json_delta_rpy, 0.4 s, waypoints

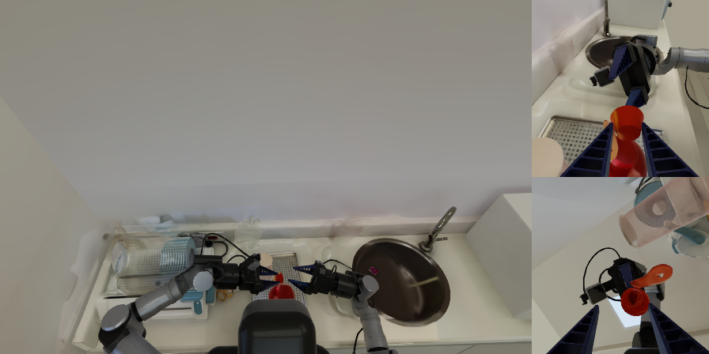R 375 -98 176, 21 95 24, -45 32 -83, 54. L 357 -36 190, 11 -93 -34, -98 -15 10, 32. Camera -86 -21 1191, 69 1 -72, -2 -100 -3

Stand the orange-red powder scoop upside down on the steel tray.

{"right": {"position": {"x": 20.5, "y": -64.9, "z": -14.2}, "rotation": {"roll": -2.8, "pitch": 11.1, "yaw": -11.6}}, "left": {"position": {"x": -20.8, "y": 24.4, "z": -43.7}, "rotation": {"roll": 21.5, "pitch": -6.0, "yaw": -16.5}, "grip": 0.00}}
